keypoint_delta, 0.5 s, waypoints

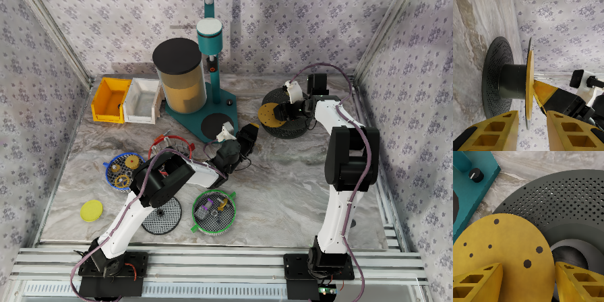R 191 798 606, -47 73 49, 84 21 49, 44. L 90 799 524, 56 8 83, 4 -100 6, 22. Camera 877, -1 88 48, 100 2 0

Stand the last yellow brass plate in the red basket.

R481499490493501489500505495 L500500500500495500500504500
